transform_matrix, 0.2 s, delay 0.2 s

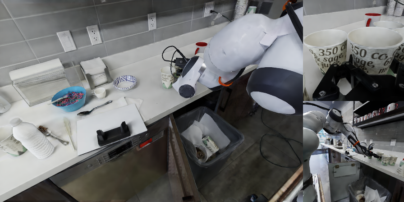R 757 -102 72, 68 -70 -23, -72 -70 0, 75. Camera 173 502 538, 66 -36 -66, -52 -85 -6
matrix: 0.157 -0.719 0.677 0.757 -0.165 -0.695 -0.700 -0.102 0.974 -0.002 -0.228 0.072; gripper: 0.075

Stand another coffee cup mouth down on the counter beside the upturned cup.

matrix: 0.156 -0.715 0.681 0.728 -0.153 -0.699 -0.699 -0.088 0.976 0.005 -0.218 0.078; gripper: 0.076
